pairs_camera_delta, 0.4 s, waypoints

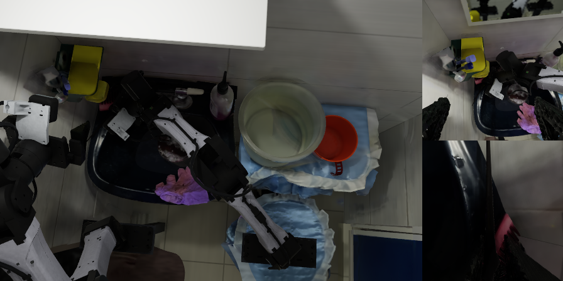R -295 -95 1054, -77 2 64, -53 -59 -61, 23. L -289 -36 670, 17 -59 79, 97 22 -5, 94. Camera 1139, 0 -21 -98

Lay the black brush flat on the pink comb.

R: position x=-2 y=-1 z=-2 rotation rx=+0.8 ry=-0.2 rz=-0.3 grip=+1 | L: position x=+0 y=+0 z=+0 rotation rx=+0.2 ry=+0.2 rz=-0.2
